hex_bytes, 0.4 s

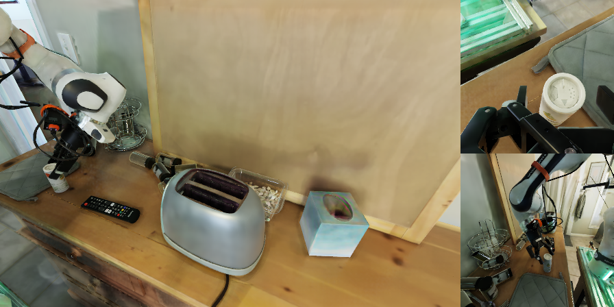R -530 469 545, -57 72 -38, -57 -1 82, 74. Camera 548, 3 57 82, 100 -5 0

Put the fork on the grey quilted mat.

916AC34FB8AE67662D254
